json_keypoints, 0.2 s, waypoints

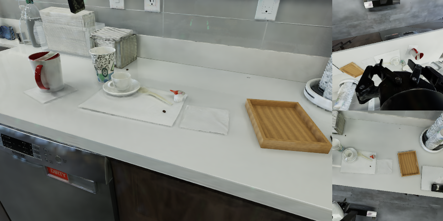R 454 -156 303, 27 15 -95, 13 97 19, 87. Camera 164 -461 348, 79 32 -52, 39 -92 2
{"arm": {"points": [421.9, -174.1, 417.0, 447.2, -208.0, 292.5, 461.3, -103.6, 313.3]}}

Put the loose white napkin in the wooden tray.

{"arm": {"points": [469.4, -212.3, 390.1, 494.7, -246.1, 265.6, 508.8, -141.7, 286.4]}}
